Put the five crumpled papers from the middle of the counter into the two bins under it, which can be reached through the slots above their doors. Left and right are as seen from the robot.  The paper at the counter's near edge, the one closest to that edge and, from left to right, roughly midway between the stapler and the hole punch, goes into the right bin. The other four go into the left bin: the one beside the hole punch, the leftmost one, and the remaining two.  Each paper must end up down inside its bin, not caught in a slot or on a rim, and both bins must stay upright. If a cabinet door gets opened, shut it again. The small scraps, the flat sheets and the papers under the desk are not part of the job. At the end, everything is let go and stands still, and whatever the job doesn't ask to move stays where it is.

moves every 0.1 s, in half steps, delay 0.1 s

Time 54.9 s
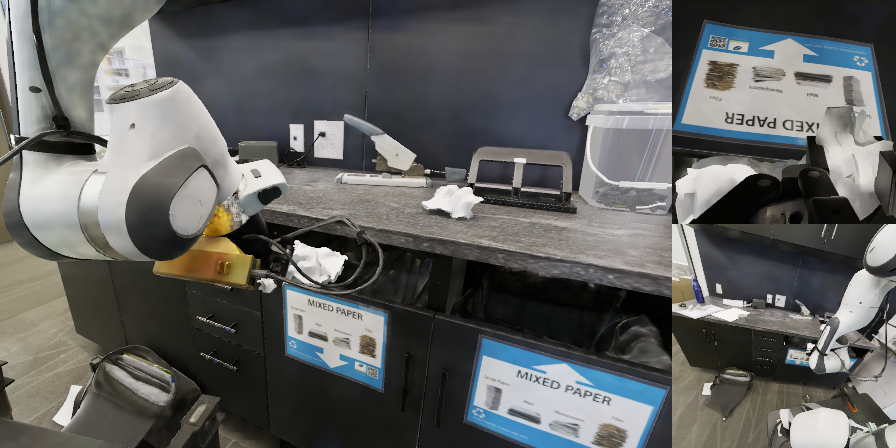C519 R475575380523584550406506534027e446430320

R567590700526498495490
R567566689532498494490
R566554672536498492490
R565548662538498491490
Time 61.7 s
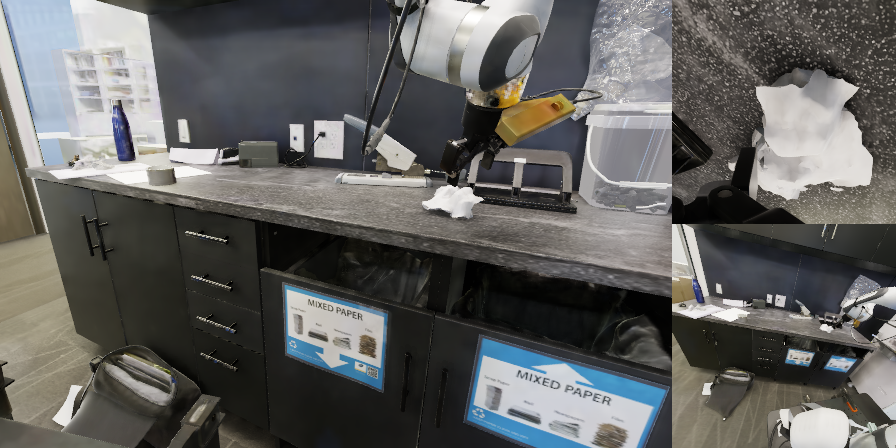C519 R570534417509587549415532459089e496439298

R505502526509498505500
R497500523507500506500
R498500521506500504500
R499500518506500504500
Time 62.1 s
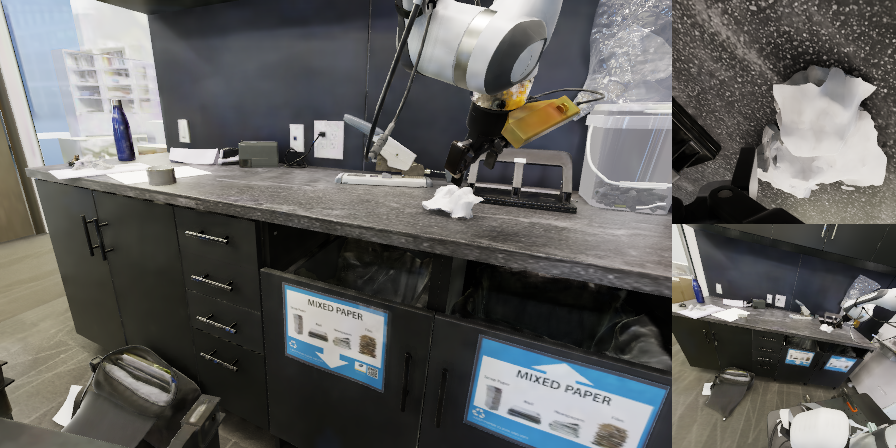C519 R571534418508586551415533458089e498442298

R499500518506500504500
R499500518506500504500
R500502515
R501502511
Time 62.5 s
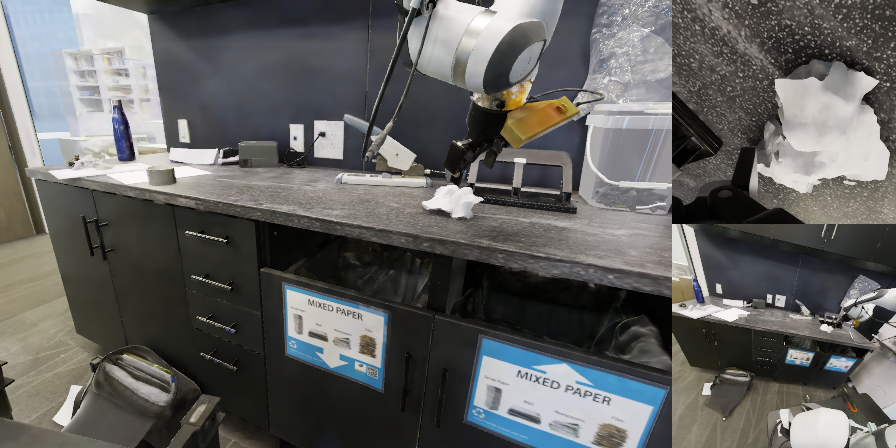C519 R571534419508585552415533459089e498442298

R501502506
R500500504
hold
hold
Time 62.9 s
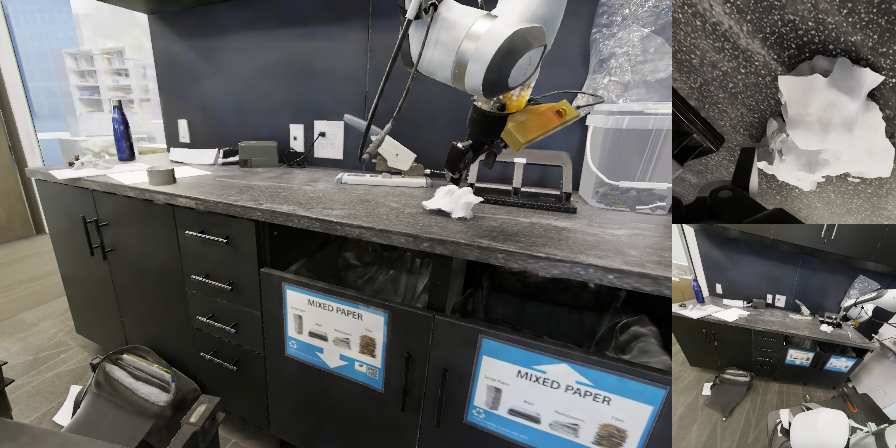C519 R571535420507584553415533459089e499443298

hold
hold
hold
hold
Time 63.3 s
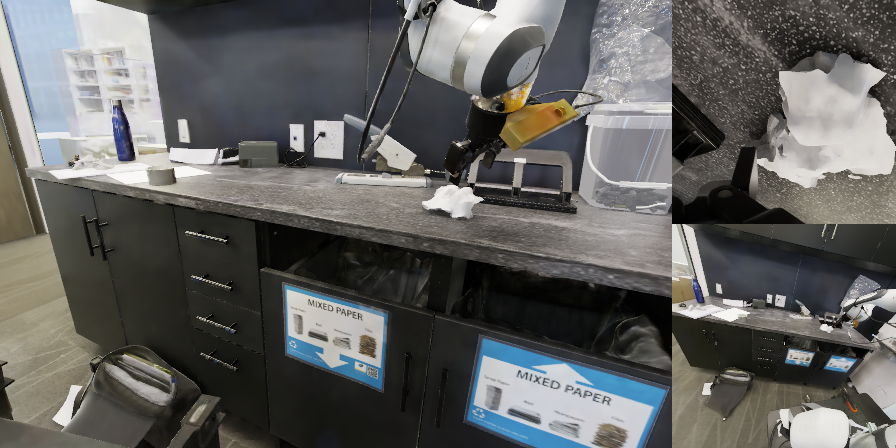C519 R571534421507584553415533459089e498444299

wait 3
R501536517
R501572537
R503600556
R508614567
R515596561
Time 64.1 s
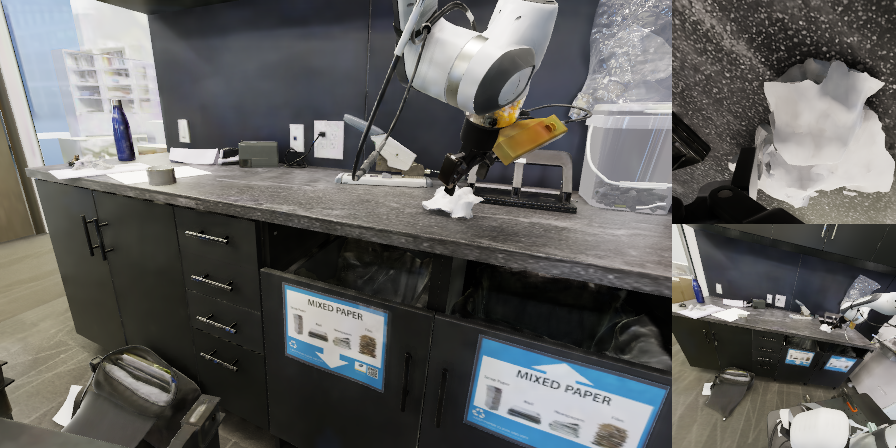C519 R569545425505585552415531458089e499451303

R522570549
R525544535
R527528525
R523508512
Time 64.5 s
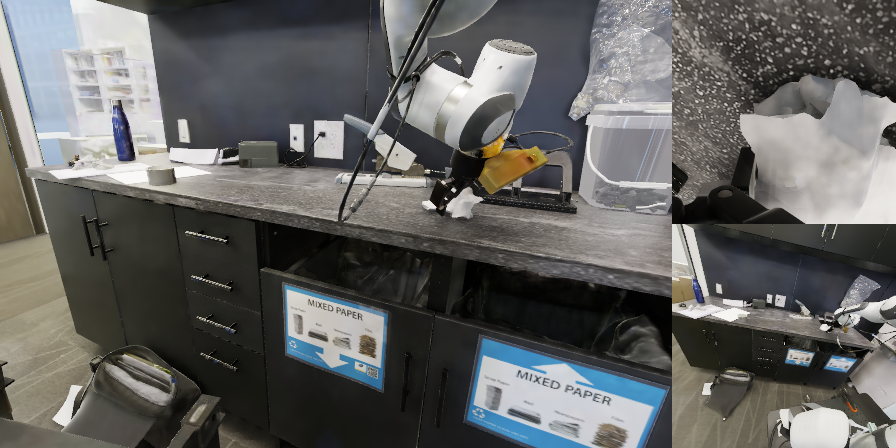C519 R569554431505584553415531459089e498462308

R518496501
R515494495
R513496494
R510498493497500497460
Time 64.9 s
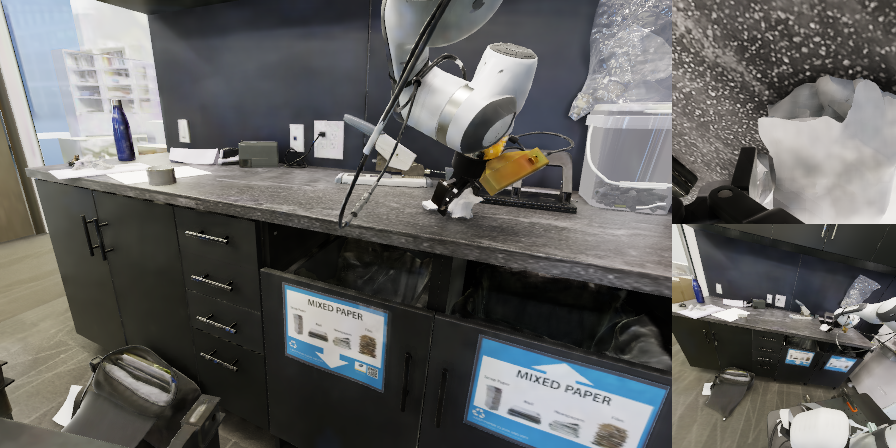C519 R571554433506584554414532459089e498465309

R508500494497500497460
R507500492497500497460
R508502494497500497460
R506504493497500499460
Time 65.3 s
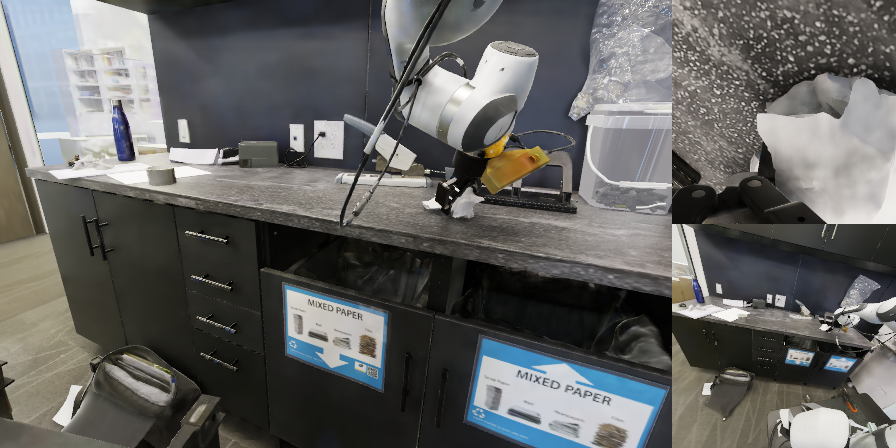C519 R571554433506584554415532459070e498465309

R506504493497502499460
R503490488498502501460
R502474481
R499456474
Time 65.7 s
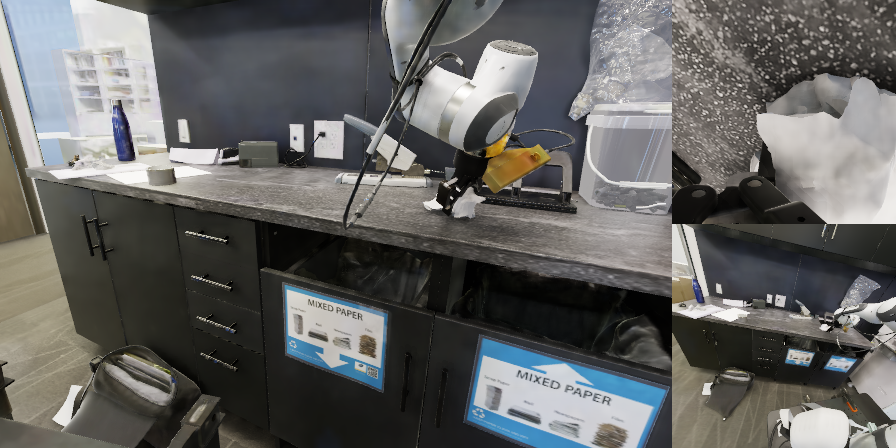C519 R572553432507585553415533458070e498465309

R494440468
R485440467
R478446471
R474464477
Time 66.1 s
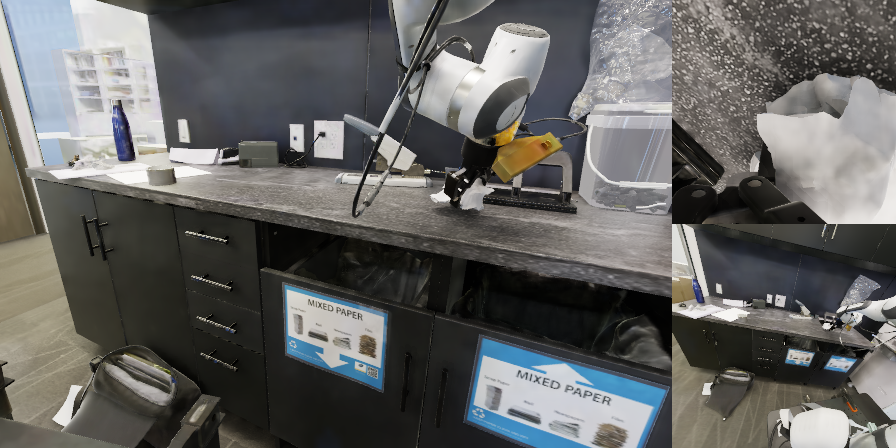C519 R575547429508584553415534459070e499461307

R472478482
R474488486
R475492489
R479492492
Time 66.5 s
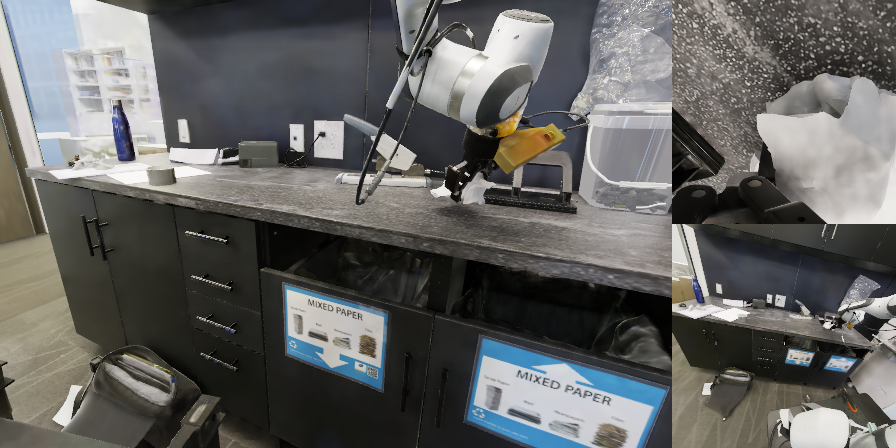C519 R574545428508585552416534458070e499456306

R481490493
R484490494
R487496495
R491502495
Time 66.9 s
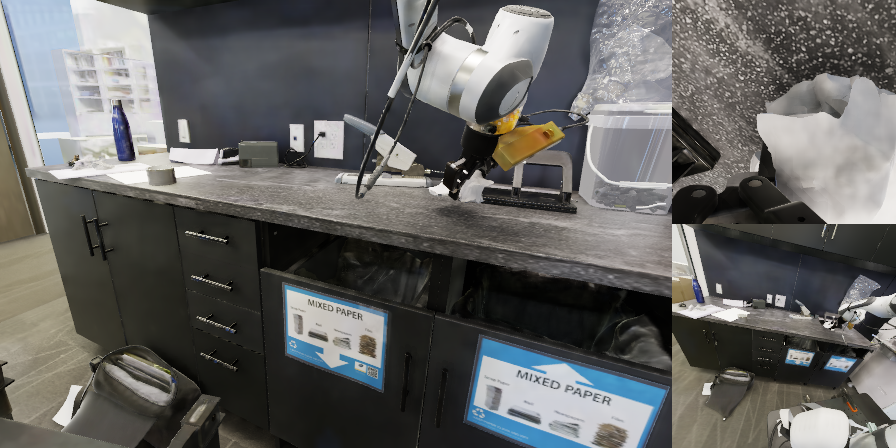C519 R572543427506585552415532458070e499454305

R496504500
R499504503
R502502505
R504500505
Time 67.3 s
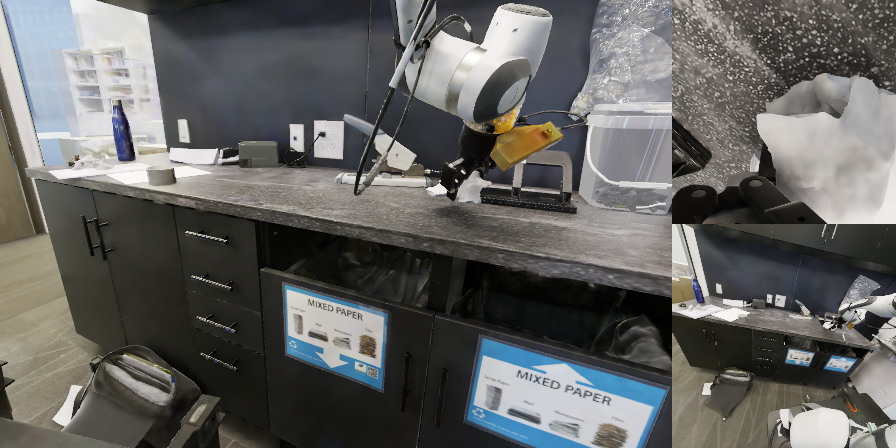C519 R571544426506585552415532458070e499453304

R504500505
R504500505
R502500504
R502500504
R502500504
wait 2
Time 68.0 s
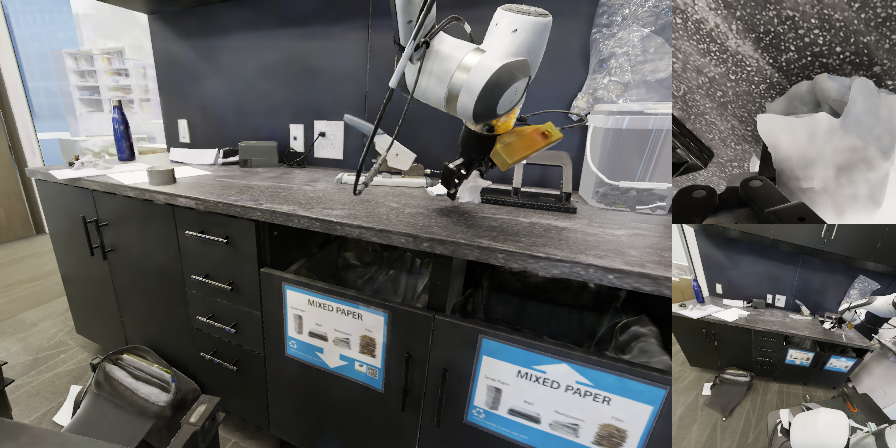C519 R571543426506585552415532459069e499453304

R482496484497508499490
R463492466495516498490
R419488425489528501490
R386480385483534501490
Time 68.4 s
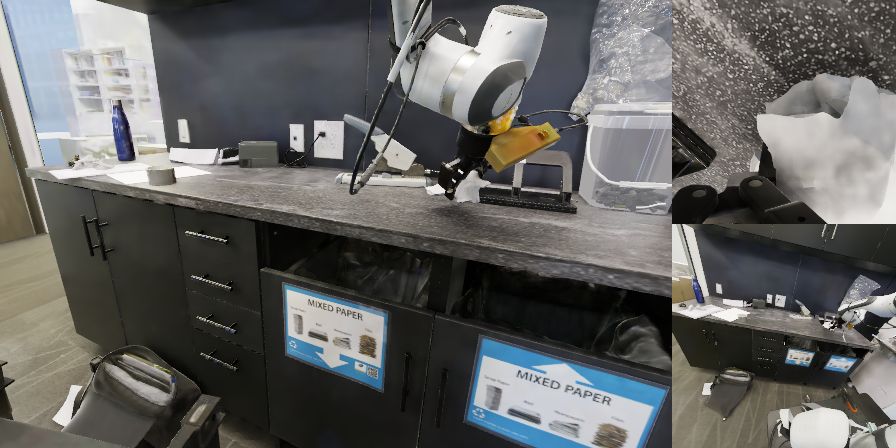C519 R569543426509584553413532463069e497449304

R359474355481538502490
R347468334483538501490
R337472322487536500490
R327482315491534500490
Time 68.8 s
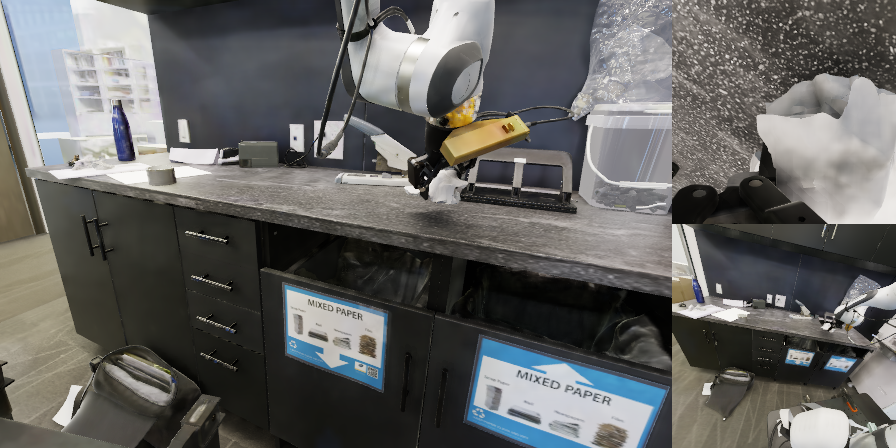C519 R553541414516586547407530477069e487431301

R324496323495530498490
R328502335501526497490
R332518355505518496490
R336532373506512495490
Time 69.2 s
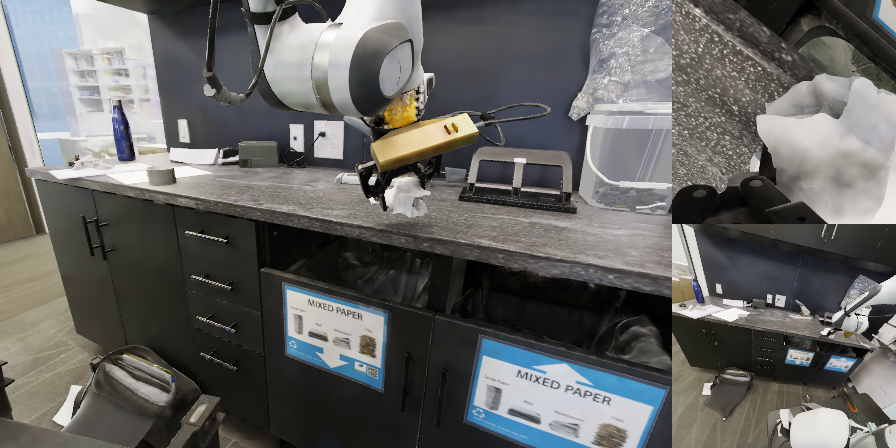C519 R529542393524587544405531490069e471415296

R350562399509504496490
R362586424511498495490
R383620455513490499490
R401652481512486501490
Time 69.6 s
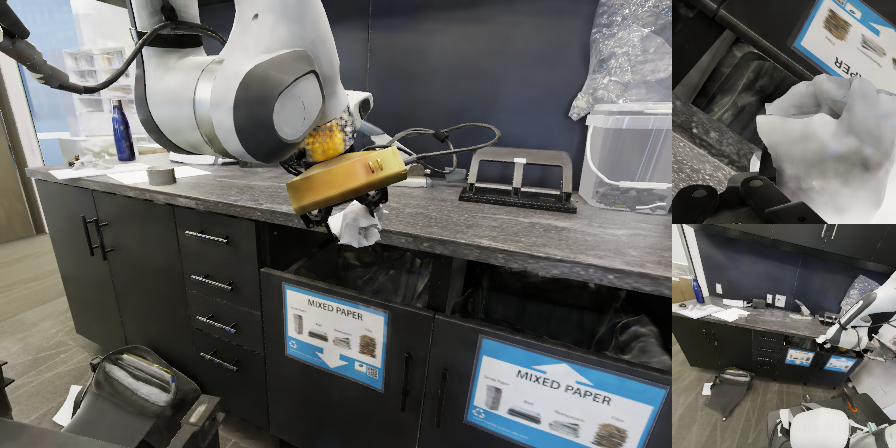C519 R506551379527583548406534494069e463414299

R429678523510484508490
R450694558509486516490
R496678607517498523490
R535656644524510529490
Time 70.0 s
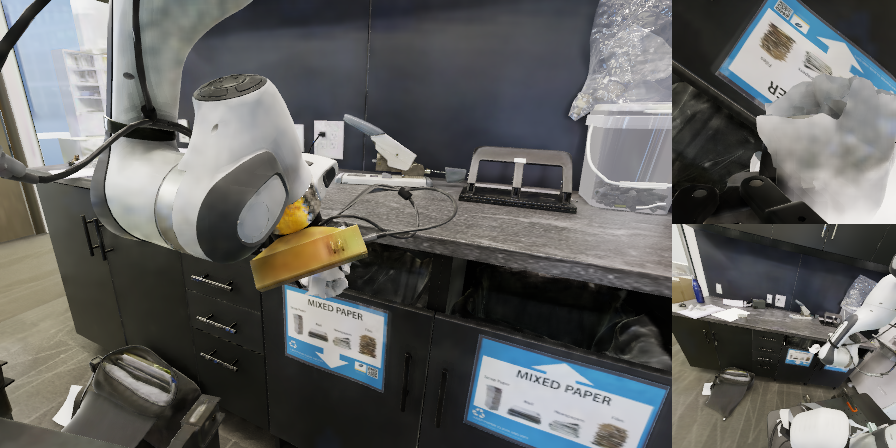C519 R495574378521583552405530490069e471430312

R571604665537520529490
R589564670548526529490
R581536652550524523490e600658483
R568522634550520519490e579648481
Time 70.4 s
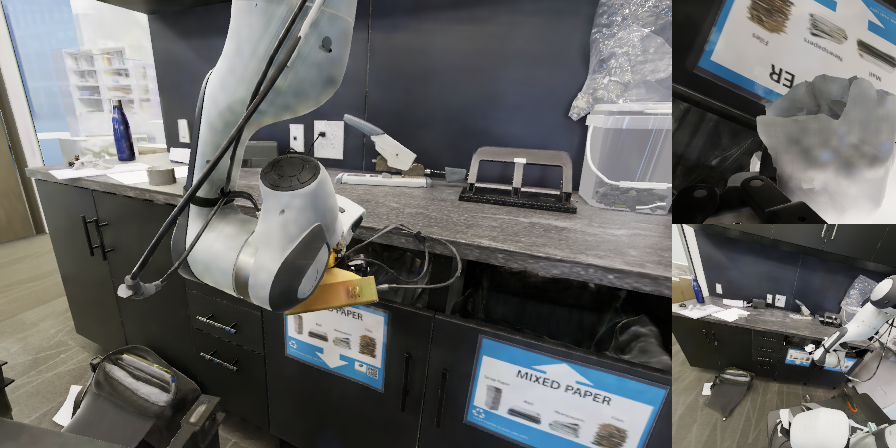C519 R503587398516576563402518504069e484452317

R551520622546518514490
R542522615543516511490
R535522611539516509490
R532520609536516508490
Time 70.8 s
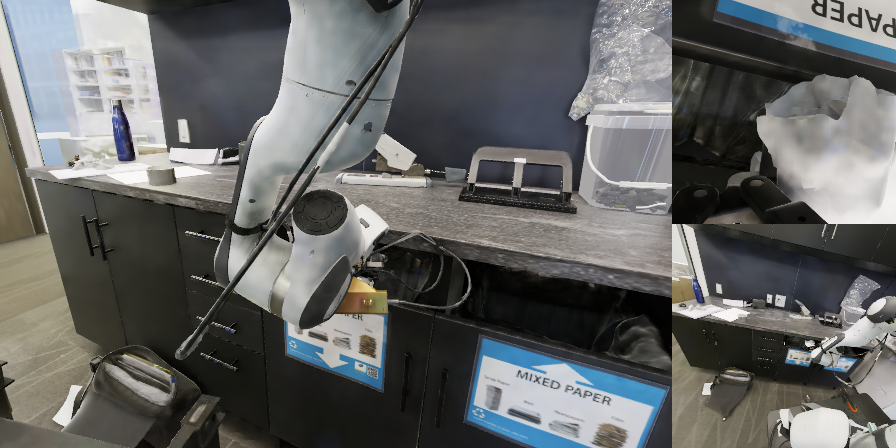C519 R513589414519563575402509518069e493468315

R532518600533514505490
R531518591531514501490e487626501
R529516583528512498490
R529514577525512497490
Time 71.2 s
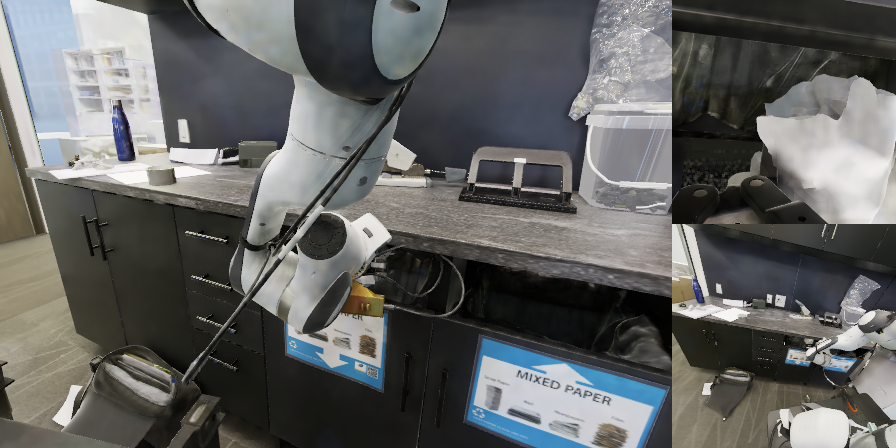C519 R517590427524553581404503527069e492482316

R529514568522512494490
R525512564518510492490
R519512560516510491490
R515512557514510492490
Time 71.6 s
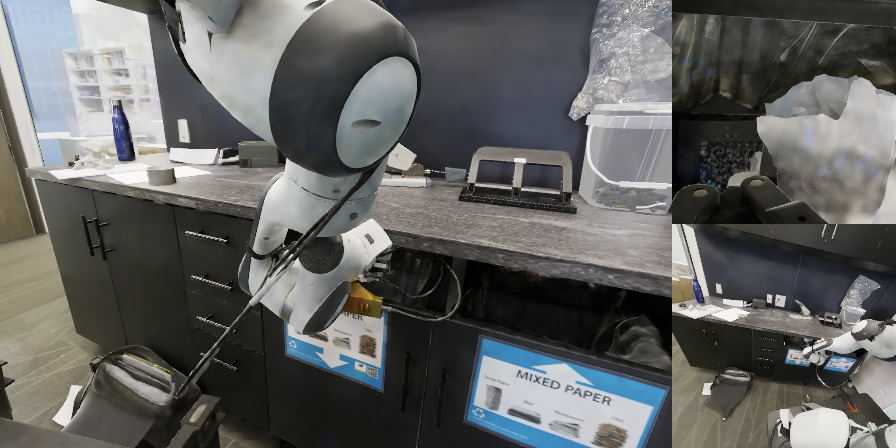C519 R521591435530546584406500533069e489494317

R514512551511510491490
R513512547509510491490
R512512541507508492490
R510512537507506490490
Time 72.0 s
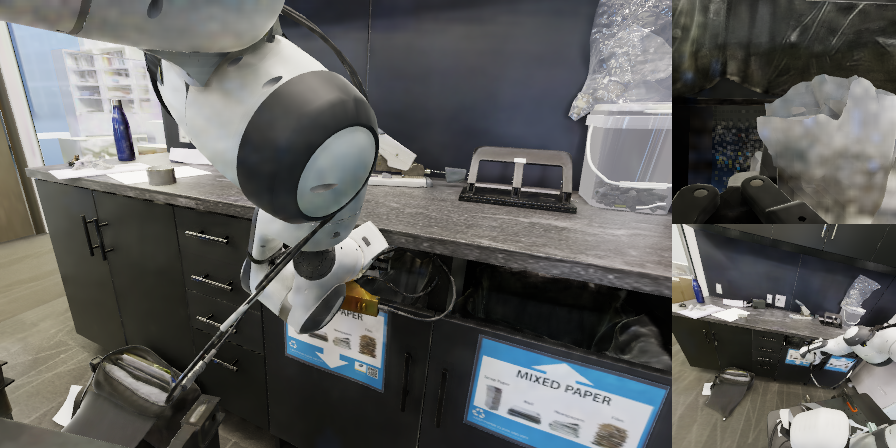C519 R523591441535540585408500538068e483502319

R508512527503504492490e450548510
R505514515e462530509
R500512513
R495508513
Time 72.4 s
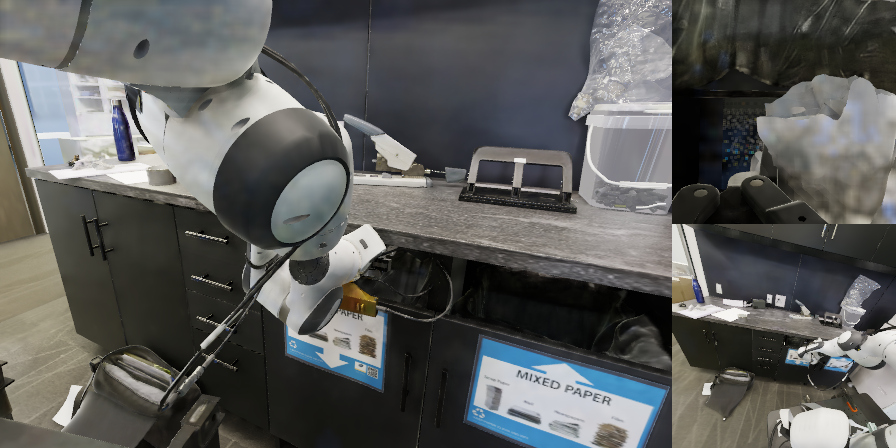C519 R524592443539537584409501541068e478507320

R496506511497496499520
R496508511497496499520
R495508509497496499520
R493508510497496499512
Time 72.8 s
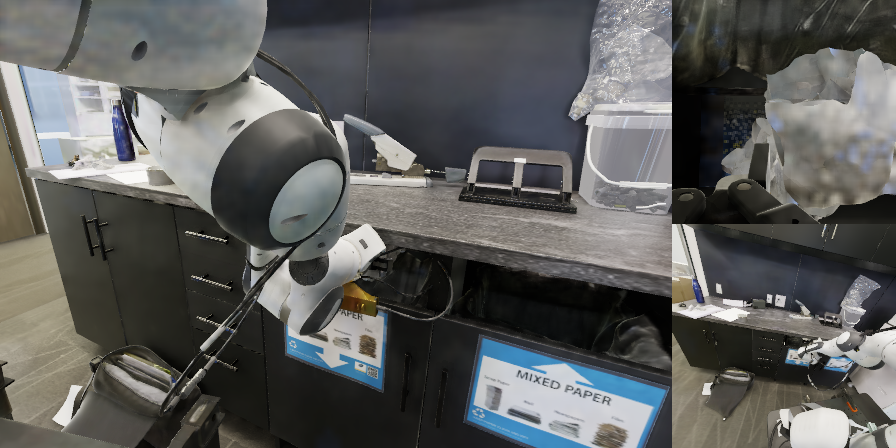C519 R525592443539537584409502541082e477508320

R493508510
R493506508
R495504504
hold
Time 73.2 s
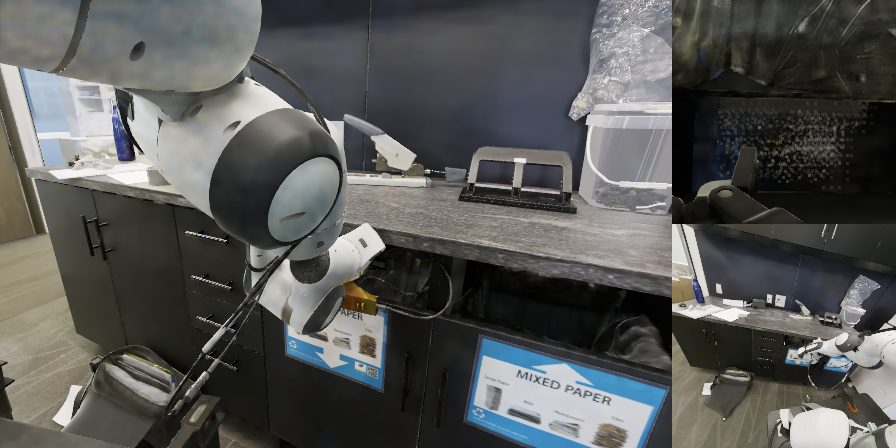C519 R524592444538537585408502540089e477508320

hold
hold
hold
hold
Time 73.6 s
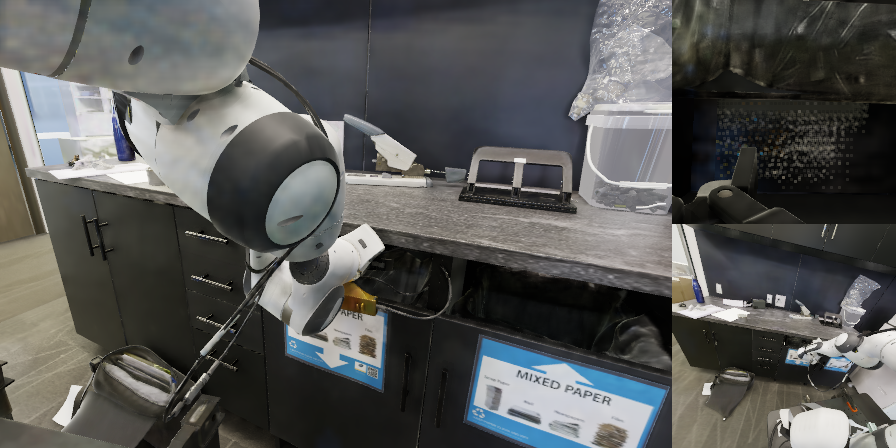C519 R524593444538537585408503540089e477509320

hold
R489504476497492503500
R479508455494484507500
R468510429489478509500
R467504409485476511500
R465492404479478512500
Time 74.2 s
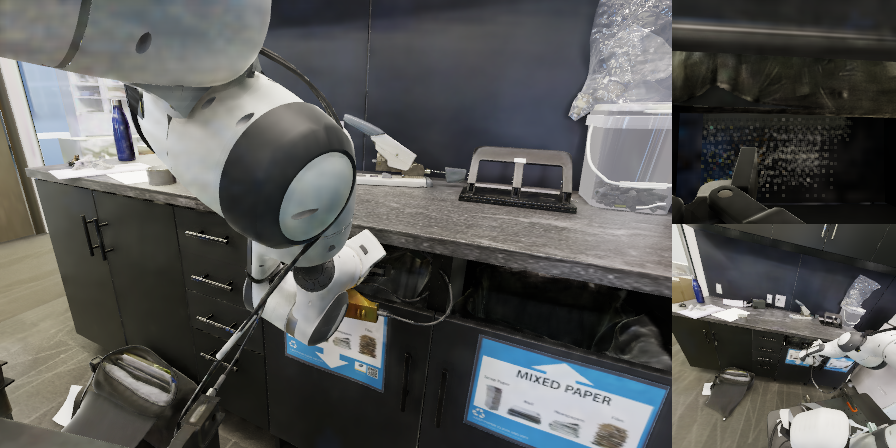C519 R521596440532540586406502534089e480506319

R459480405477480513500
R451470402473482512500
R443466399468482512500
R438462388462484513500
